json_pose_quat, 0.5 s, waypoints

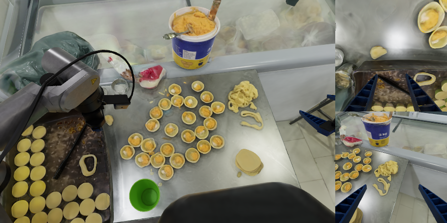R 337 -425 236, 75 27 -60, 35 -94 1, 101. L 439 230 88, -2 6 -100, -98 -19 0, 55. Camera 143 28 755, 41 -6 -91, -14 -99 0
{"right": {"position": [0.337, -0.425, 0.236], "rotation": [0.076, -0.880, -0.160, -0.440], "gripper": 0.101}, "left": {"position": [0.439, 0.230, 0.088], "rotation": [0.019, -0.771, 0.636, 0.026], "gripper": 0.055}}

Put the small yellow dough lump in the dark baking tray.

{"left": {"position": [0.476, 0.218, 0.077], "rotation": [0.038, -0.771, 0.634, 0.045], "gripper": 0.056}}
